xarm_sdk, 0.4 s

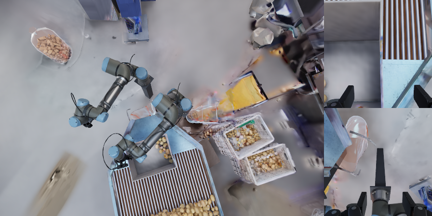R 513 -267 412, -42 0 -91, 2 -100 -1, 57. L 728 137 335, 24 29 -93, 80 -60 2, 88. Camera 363 248 1761, -13 -9 -99, -59 81 0
right.set_servo_cartesian([513.0, -266.5, 412.2, -179.6, 25.1, 1.3])
right.set_gripper_position(555)
left.set_servo_cartesian([728.2, 137.5, 334.9, 178.6, -21.9, 53.3])
left.set_gripper_position(850)

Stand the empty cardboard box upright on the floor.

right.set_servo_cartesian([512.8, -266.6, 412.4, -179.6, 25.1, 1.4])
right.set_gripper_position(557)
left.set_servo_cartesian([730.8, 137.5, 320.1, 178.4, -22.1, 53.2])
